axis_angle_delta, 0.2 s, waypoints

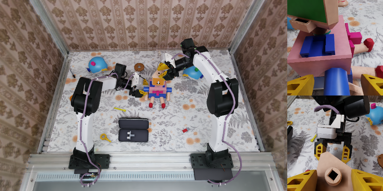R 404 -61 207, -6 87 -49, 100 8 3, 40. L 392 18 71, -6 -93 -37, -99 9 -6, 55. Camera -154 6 958, 49 2 -87, 0 -100 -3

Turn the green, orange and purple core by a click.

right position: -0.2 0.2 0.1; rotation: 0.07 0.97 0.22 0.7; gripper: 4.2
left position: 0.1 0.1 -0.3; rotation: 0.36 0.80 0.48 2.8; gripper: 5.6
